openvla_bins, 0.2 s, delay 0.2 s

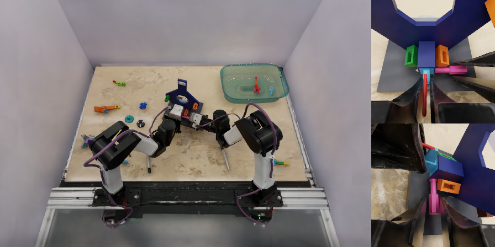R 19 -24 1049, -87 -29 40, 30 -95 -3, 23. L -37 -27 1033, 30 -67 68, 95 28 -14, 9. Camera 954, 0 -48 -87

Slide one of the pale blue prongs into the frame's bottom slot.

134 131 124 128 128 128 66 128 128 128 128 128 128 0
